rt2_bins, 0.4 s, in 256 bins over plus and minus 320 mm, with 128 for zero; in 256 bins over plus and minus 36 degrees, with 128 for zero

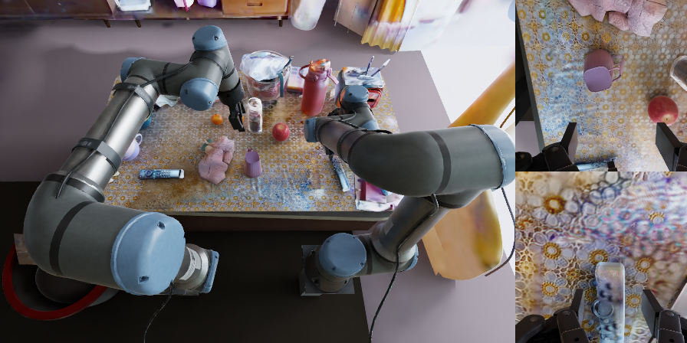R 426 -365 41, -14 -2 -99, 15 -99 0, 54. L 409 6 290, 0 -20 -98, 100 0 0, 70. Camera -183 -45 1019, 49 0 -87, 0 -100 0

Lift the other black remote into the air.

0 128 128 121 127 127 126 97 128 128 128 128 128 128 53
